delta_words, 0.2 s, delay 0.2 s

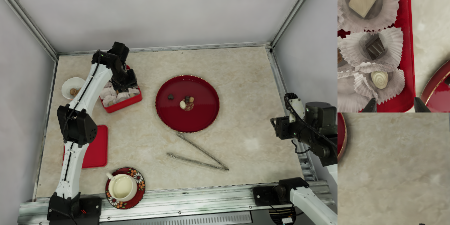R 397 720 280, -10 78 62, 99 1 15, 44. L -168 847 487, 25 96 10, 92 -27 29, 39. Camera 927, 0 92 40, 100 0 0

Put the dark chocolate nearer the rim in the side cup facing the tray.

R right 0 close 1 L right 58 up 58 near 10 tipaway 14 cw 9 tipleft 3 open 9
